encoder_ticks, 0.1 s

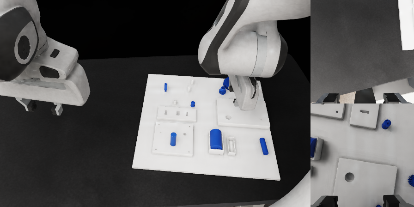R joints 4 19 -6 -138 9 157 -54, 499 -276 95, 2 3 -100, 100 -1 2, 44. L joints -4 -31 -6 -163 -4 132 53, 332 191 257, 0 0 -100, -26 -97 0, 43. Camera -121 3 710, 70 -6 -71, -8 -100 0
2093,2260,1976,480,2148,3837,1430,44,1998,1695,1979,197,2002,3546,2653,43

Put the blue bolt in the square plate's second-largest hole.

2089,2299,1946,536,2135,3808,1472,45,1998,1695,1979,197,2002,3546,2653,43
